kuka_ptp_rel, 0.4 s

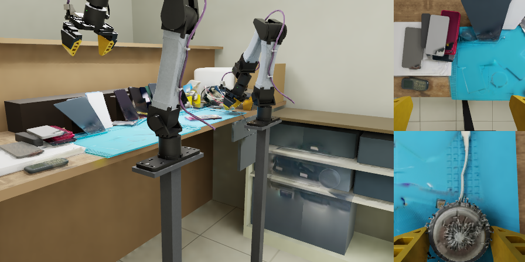R joints -37 79 34 -23 -16 -33, 243 -438 30, 46 1 -89, -2 -100 -2, 54. L joints 13 78 97 -84 6 11, 274 356 297, 44 -1 -90, 1 -100 2, 93. Camera -548 943 289, 57 -79 -24, -81 -59 0

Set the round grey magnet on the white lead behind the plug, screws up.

R: PTP_REL {A1 0.23, A2 2.40, A3 -0.98, A4 3.58, A5 0.08, A6 0.21}
R: GRIP(12.8)
